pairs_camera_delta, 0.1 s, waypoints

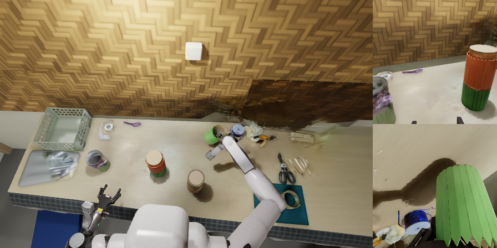R 220 84 1255, 6 -4 100, -70 -71 1, 10. L -387 340 1055, 27 -66 70, 96 26 -13, 70. Camera 1259, 2 -48 -88

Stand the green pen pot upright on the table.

R: position x=-4 y=-7 z=+8 rotation rx=-0.9 ry=+3.3 rz=-9.1 grip=-10
